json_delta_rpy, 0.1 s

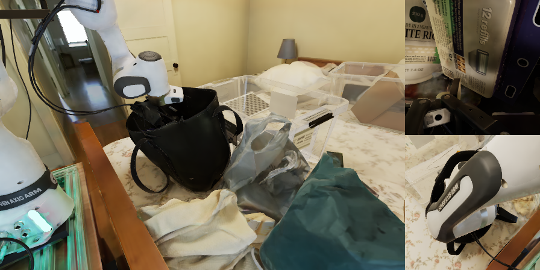R 468 196 130, 18 29 -94, -33 92 22, 87. Camera 195 -548 545, 45 74 -51, 84 -54 -4

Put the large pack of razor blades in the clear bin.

{"arm": {"position": {"x": -0.8, "y": -6.8, "z": -0.7}, "rotation": {"roll": -2.4, "pitch": 0.0, "yaw": 0.5}, "grip": 0.85}}
